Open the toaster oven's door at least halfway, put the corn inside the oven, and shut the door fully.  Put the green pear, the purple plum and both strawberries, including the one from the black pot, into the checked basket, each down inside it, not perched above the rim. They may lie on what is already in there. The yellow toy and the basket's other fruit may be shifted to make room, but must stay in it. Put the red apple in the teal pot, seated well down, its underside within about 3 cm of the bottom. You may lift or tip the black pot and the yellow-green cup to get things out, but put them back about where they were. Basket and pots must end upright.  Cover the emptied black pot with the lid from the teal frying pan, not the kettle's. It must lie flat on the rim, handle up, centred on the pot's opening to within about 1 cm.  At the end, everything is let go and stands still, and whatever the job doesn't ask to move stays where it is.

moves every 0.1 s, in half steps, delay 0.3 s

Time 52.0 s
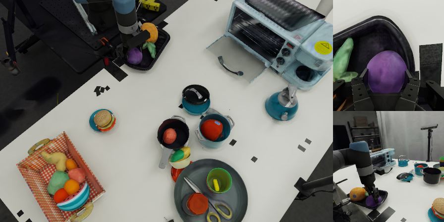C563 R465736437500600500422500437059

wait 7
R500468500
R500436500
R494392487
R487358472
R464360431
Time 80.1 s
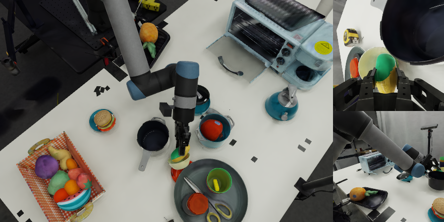C563 R513728326493568427481571568031

R549406584556552436490
R560404594564560426490
R565402600568564422490
R570408606572570427490
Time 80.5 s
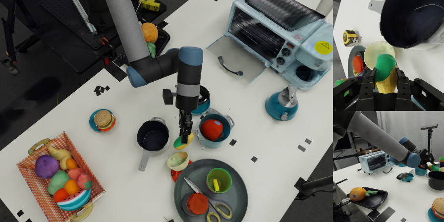C563 R516719335495577437498563577031

R572412609577574433490
R576422614581578441490
R577430618584580448490
R581440622588580453490
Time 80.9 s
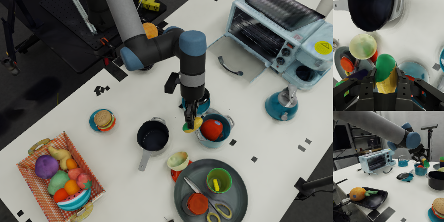C563 R525710347508592462536533587031

R585446624589580457490
R586454626593578465490
R588458627595578470490
R588466627598576481490
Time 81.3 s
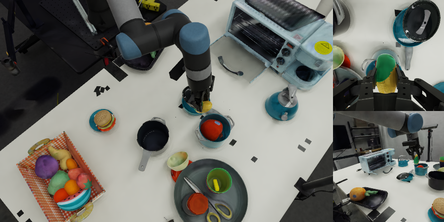C563 R534704361521597492566492574031

R588474627602574488490
R589482626606570493490
R589488626608568496490
R591494625611564502490
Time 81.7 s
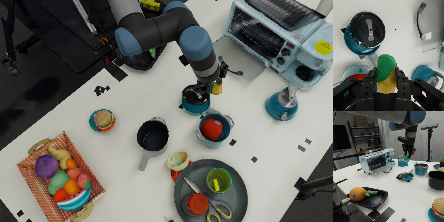C563 R545699376535591521582460540031

R589498623612560506490
R588502622614554515490
R586506619616548521490
R584508617618542527490
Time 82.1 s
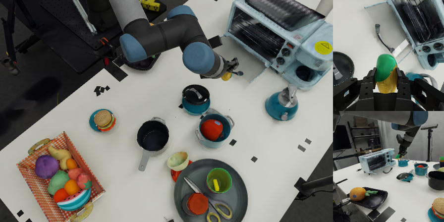C563 R555699391546575548587450495031

R582512614620538528490
R581516610607532525490
R581520607596528524490
R584528610567520517490
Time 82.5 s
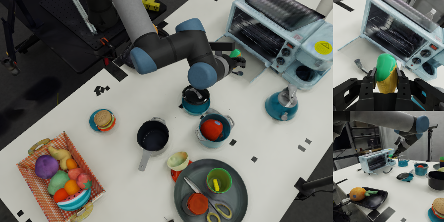C563 R564699404552553567586466461031

R587534615543512511490
R581536607524506506490
R573536600513504503490
R553528573507502502490
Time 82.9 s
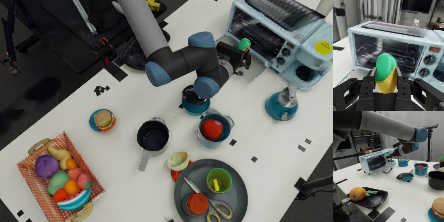C563 R573702417556529577582494443031

R535518549
R520508530
R511500517
R505498509
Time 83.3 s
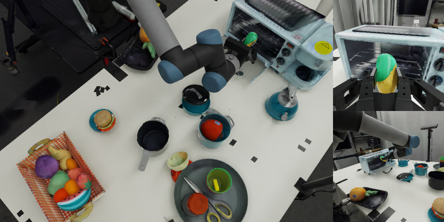C563 R582706429558524578581500441031

R502496506
R501496504
R500494503
R500496500
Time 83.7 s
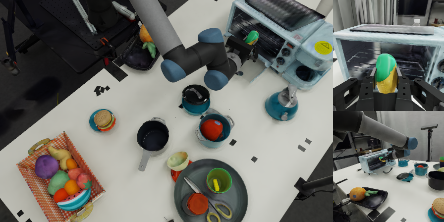C563 R584707431558524578580501441031

hold
hold
hold
hold
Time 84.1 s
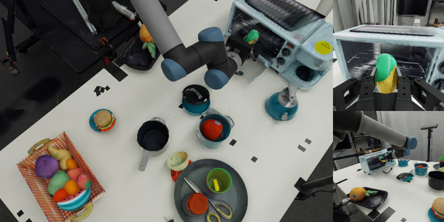C563 R584707432558524578580500441031

R515500518
R529500538
R543500555
R552502569
R555502576
R557502578
R558502579
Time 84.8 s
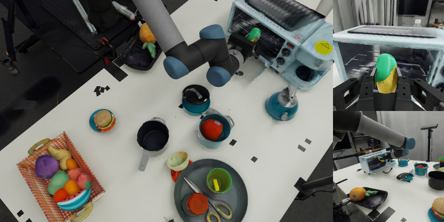C563 R588707436558524578580500441031

R558502579
R554502575
R549502568
R541504559
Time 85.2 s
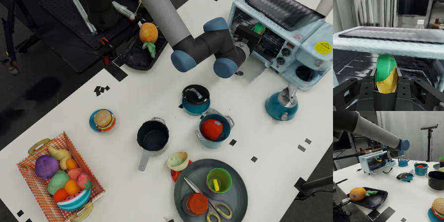C563 R595707445558524578580500441031

R534508550
R524506535
R515506524
R509504514
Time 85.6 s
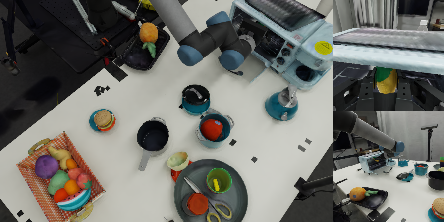C563 R600707453558524578580500441031

R504504507
R501504504
R501504504
R500504503
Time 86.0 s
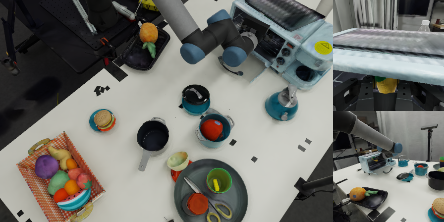C563 R602707455558524578580500441031

hold
hold
hold
hold
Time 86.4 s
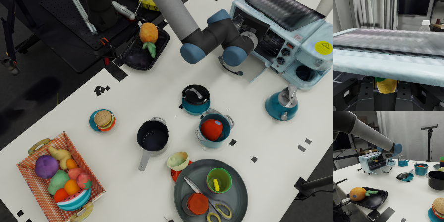C563 R602707456558524578580500441031

R500500500500498500529
R500500500500498500529
R500500500500498500529
R502502499498500501529
R502502499498500501525
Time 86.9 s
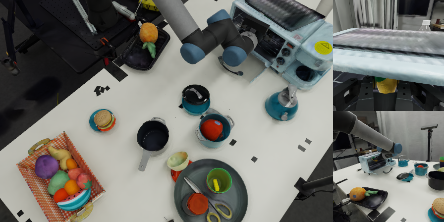C563 R602707456557524578581500441031

R502502499498500501510
hold
hold
hold
